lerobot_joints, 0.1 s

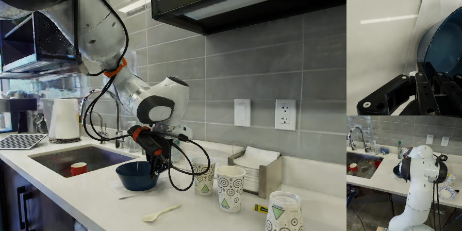R joints -6 21 14 -113 25 136 -4, 617 153 65, 5 39 -92, 9 92 39, 4. Camera 102 -410 343, 74 67 -10, 67 -74 -2
{"j1.pos": -5.7, "j2.pos": 20.9, "j3.pos": 14.2, "j4.pos": -113.0, "j5.pos": 25.5, "j6.pos": 136.5, "j7.pos": -4.1, "grip.pos": 5}

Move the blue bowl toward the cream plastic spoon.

{"j1.pos": -5.4, "j2.pos": 20.6, "j3.pos": 13.8, "j4.pos": -113.4, "j5.pos": 25.2, "j6.pos": 136.2, "j7.pos": -3.8, "grip.pos": 0}
